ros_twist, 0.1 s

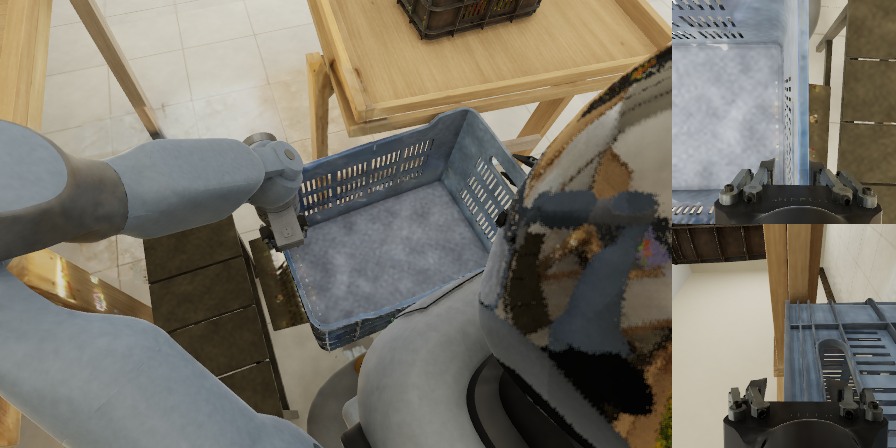R 304 -476 300, 91 42 0, -2 4 -100, 65. L 396 65 277, 3 0 -100, 19 98 0, 34. Camera 69 142 1042, 38 -23 -90, -51 -86 0

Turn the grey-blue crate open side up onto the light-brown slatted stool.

right_twist: {linear: {x: -0.010, y: 0.004, z: -0.002}, angular: {x: 0.00, y: 0.03, z: -0.03}}
right_gripper: {position: 0.073}
left_twist: {linear: {x: 0.002, y: -0.005, z: 0.012}, angular: {x: 0.02, y: -0.03, z: 0.05}}
left_gripper: {position: 0.045}
